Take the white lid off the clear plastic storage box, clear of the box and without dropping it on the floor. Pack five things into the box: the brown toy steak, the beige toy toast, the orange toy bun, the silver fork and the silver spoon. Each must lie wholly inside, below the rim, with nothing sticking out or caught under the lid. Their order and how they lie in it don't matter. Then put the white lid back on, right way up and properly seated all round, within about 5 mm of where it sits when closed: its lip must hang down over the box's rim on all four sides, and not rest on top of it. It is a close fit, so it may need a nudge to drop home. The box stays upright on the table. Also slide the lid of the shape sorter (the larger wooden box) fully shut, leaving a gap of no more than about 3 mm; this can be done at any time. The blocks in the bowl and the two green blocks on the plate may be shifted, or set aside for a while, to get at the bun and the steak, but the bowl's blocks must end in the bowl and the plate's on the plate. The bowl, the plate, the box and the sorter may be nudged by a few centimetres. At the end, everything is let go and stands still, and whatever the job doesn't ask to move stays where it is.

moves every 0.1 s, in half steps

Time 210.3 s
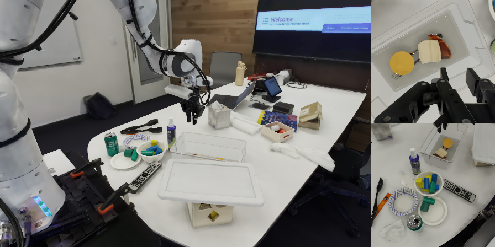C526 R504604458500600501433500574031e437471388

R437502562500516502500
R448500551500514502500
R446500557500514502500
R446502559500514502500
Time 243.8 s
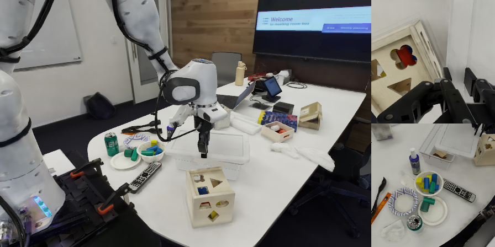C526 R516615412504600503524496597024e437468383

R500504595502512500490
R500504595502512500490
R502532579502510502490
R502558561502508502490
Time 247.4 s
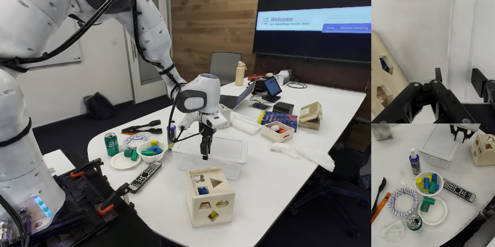C526 R520631431501600502531498595045e444485396

R494504495494500501500
R494504495
R494504495
R494504495
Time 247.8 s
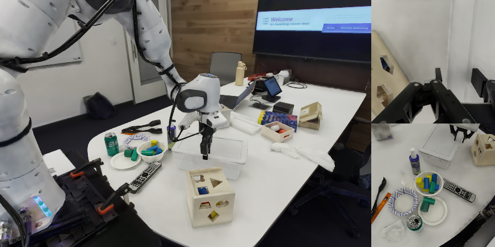C526 R520631432501600501531499595045e444485397

R494504495
R494504495
R494504495
R494504495
R494504495
R494504495
R494504495
R494504495
R494504495
R494504495
R494504495
R492478495
R492452495
R476410499
R459370506
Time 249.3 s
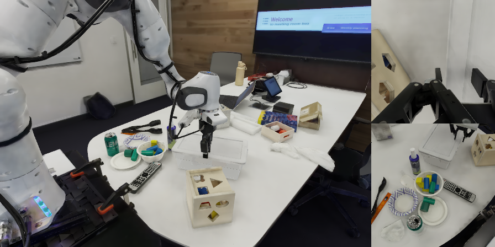C526 R521630432501600499530500595045e443484397

R432344511
R433372503
R418374497504500504500
R421392490
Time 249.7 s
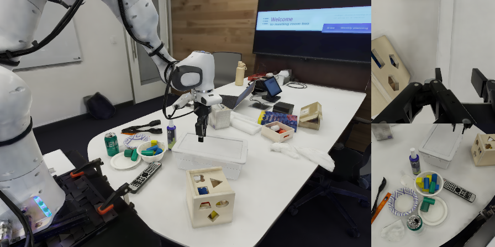C526 R516612436501600500530500595045e434473394

R423398488
R437424485
R452448483
R466470480
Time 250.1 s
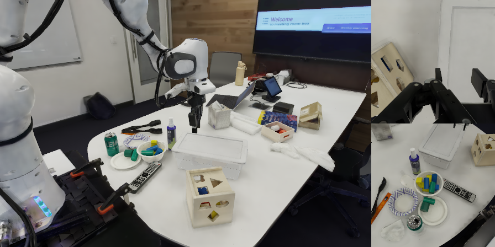C526 R509602437501600500530499595045e428466388

R474480479
R480484482
R481482488
R487484493
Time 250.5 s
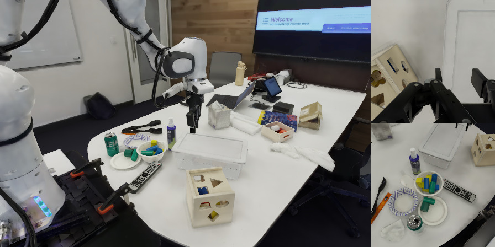C526 R507601435500600500530500595045e427464386

R490488497
R496494500
hold
R504504502
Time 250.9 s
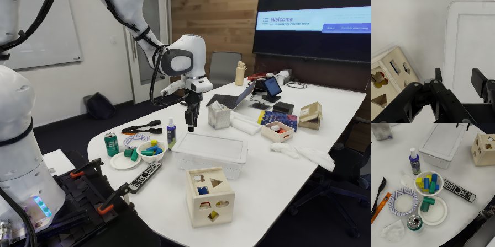C526 R505599434500600501530500595045e426462385

R504506502
R504506502
R504506502
R506506501
R506506501
R506504501
R506504503
R506502503
R506500503
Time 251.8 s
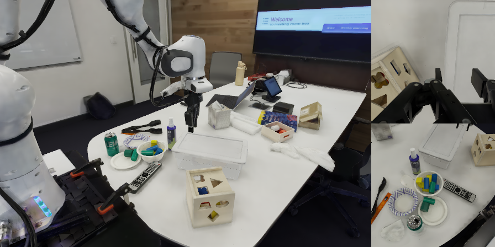C526 R505600434499600500530500595045e426463385

R506500505
R506500503
R504500502
hold
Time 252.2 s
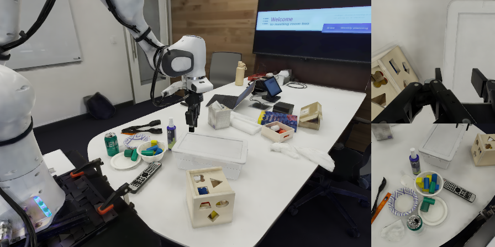C526 R506600435500600500530500595045e426463385

hold
hold
hold
hold
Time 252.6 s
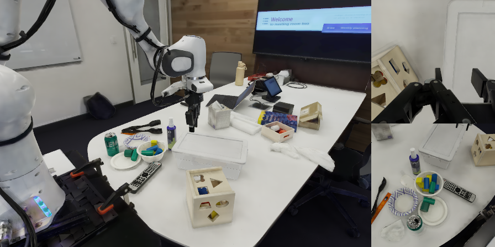C526 R506600435500600500530500595045e426463386

hold
hold
hold
hold
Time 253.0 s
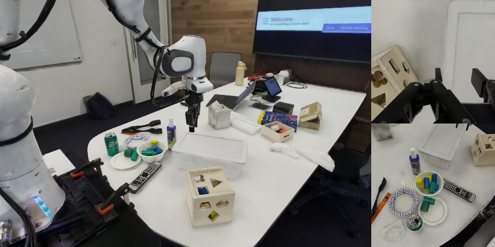C526 R506600435500600500530500595045e426463386

hold
hold
hold
hold
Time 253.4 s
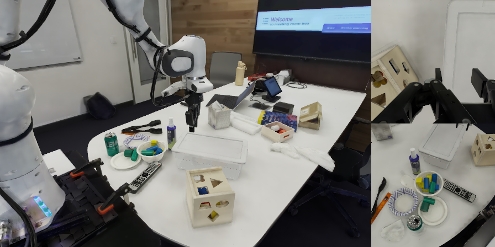C526 R506600435500600500530500595045e426463386

done
